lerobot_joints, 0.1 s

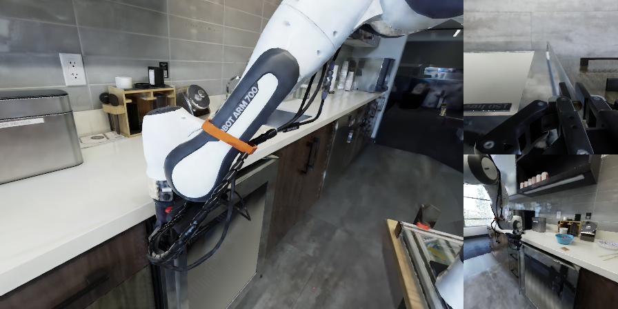R joints 9 40 5 -105 -6 144 30, 613 159 -107, -4 1 -100, 23 97 0, 13. Camera 337 482 332, 37 -84 -40, -90 -42 5
{"j1.pos": 8.9, "j2.pos": 40.2, "j3.pos": 5.1, "j4.pos": -104.7, "j5.pos": -5.7, "j6.pos": 143.7, "j7.pos": 30.5, "grip.pos": 15}

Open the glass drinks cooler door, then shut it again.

{"j1.pos": 9.0, "j2.pos": 40.5, "j3.pos": 5.0, "j4.pos": -104.0, "j5.pos": -5.5, "j6.pos": 143.3, "j7.pos": 30.8, "grip.pos": 60}
